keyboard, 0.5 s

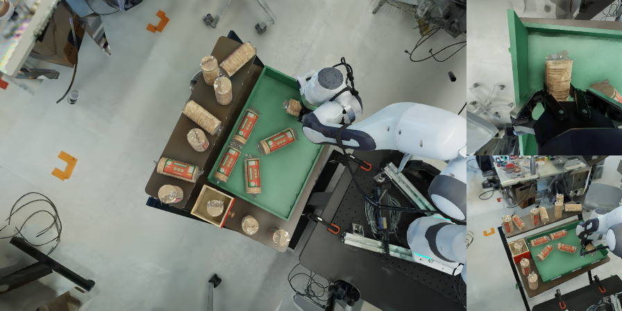R 269 1187 318, 0 100 -1, -37 -1 -93, 54. Camera 1225, 0 99 12, 100 0 0

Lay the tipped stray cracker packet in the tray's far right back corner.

> a16 r56 w7 i2 q11 j2 x40
